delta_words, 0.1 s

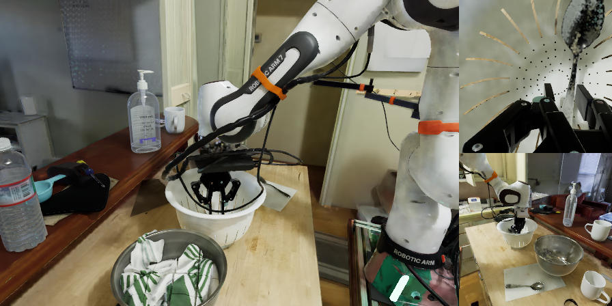R -17 428 609, 5 99 -15, -98 1 -21, 31. Camera 511, 2 38 92, 100 -5 0

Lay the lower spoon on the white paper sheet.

R left 9 down 17 near 9 tipnear 1 cw 1 tipleft 1 close 1
